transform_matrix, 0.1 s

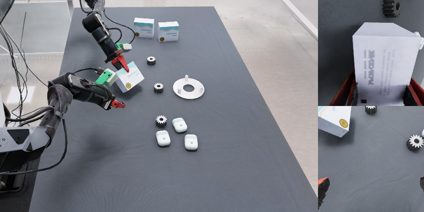R 326 -209 145, 51 49 -71, 69 -73 0, 99. L 379 21 85, 50 -53 -69, 44 -53 72, 46. Camera 369 -921 820, 12 70 -71, 99 -14 4
right matrix: 0.513 0.689 0.512 0.326 0.486 -0.725 0.487 -0.209 0.707 -0.001 -0.707 0.145; gripper: 0.099
left matrix: 0.746 0.444 0.497 0.379 0.666 -0.529 -0.526 0.021 0.030 0.724 -0.690 0.085; gripper: 0.046

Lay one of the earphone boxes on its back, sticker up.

right matrix: 0.513 0.688 0.513 0.327 0.487 -0.725 0.487 -0.210 0.707 -0.001 -0.707 0.144
left matrix: 0.726 0.465 0.506 0.385 0.688 -0.491 -0.535 0.011 -0.001 0.737 -0.676 0.070; gripper: 0.039
